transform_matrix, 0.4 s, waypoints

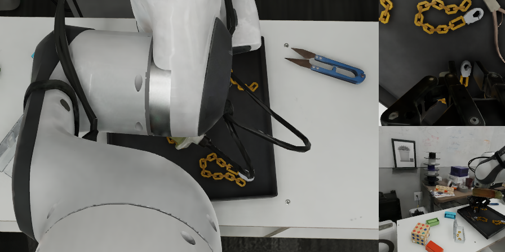R 702 29 20, -1 0 -100, 60 80 -1, 30. Camera 448 5 858, 22 2 -98, 1 -100 -2
matrix: -0.799 0.601 -0.008 0.702 0.601 0.799 -0.005 0.029 0.003 -0.009 -1.000 0.020; gripper: 0.030

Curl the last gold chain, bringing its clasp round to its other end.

matrix: -0.792 0.610 0.000 0.705 0.610 0.792 0.003 0.031 0.002 0.002 -1.000 0.017
